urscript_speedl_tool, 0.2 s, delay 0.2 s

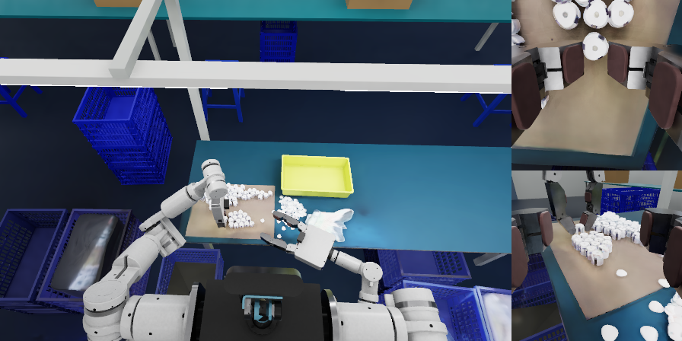R 44 1220 514, -86 10 49, 50 3 87, 101. L -175 1305 580, -1 100 -1, 3 -1 -100, 26. Camera 1332, -1 83 55, 100 1 0

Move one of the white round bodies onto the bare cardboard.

speedl(in_tool([0.000, 0.000, 0.000, 0.00, 0.00, 0.00]), a=5) # right
rq_move(0) # right
speedl(in_tool([-0.005, 0.001, 0.000, -0.01, 0.00, 0.01]), a=5) # left
rq_move(191) # left
